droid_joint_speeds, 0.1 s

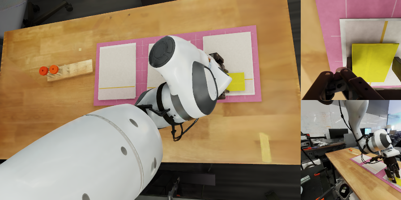R joints -1 41 -19 -112 -31 156 102, 588 -258 19, 2 -42 -91, 100 1 2, 59. Camera 425 -196 706, 15 26 -95, 2 -96 -26

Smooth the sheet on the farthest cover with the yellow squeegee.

[-0.01, 0.00, 0.01, 0.00, -0.01, 0.00, 0.00, 0.78]
